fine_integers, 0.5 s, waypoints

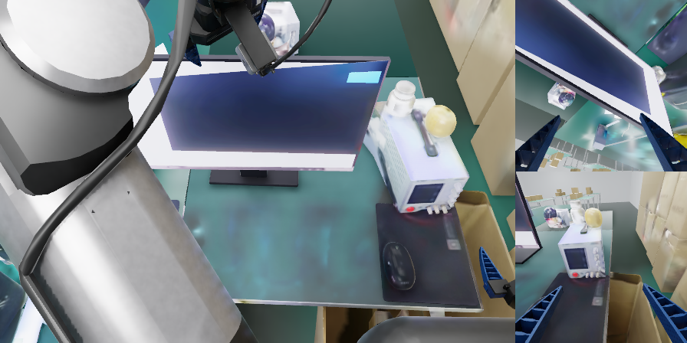R 348 -225 157, 96 11 -25, 11 -99 -3, 101. L 560 287 465, 39 4 -92, -55 81 -20, 101. Camera -1 203 864, 60 5 -80, 3 -100 -4
34766,-22547,15653,-24108,-1031,-18735,10099,55989,28731,46466,-8544,26033,-1151,10100

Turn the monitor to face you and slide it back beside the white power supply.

done
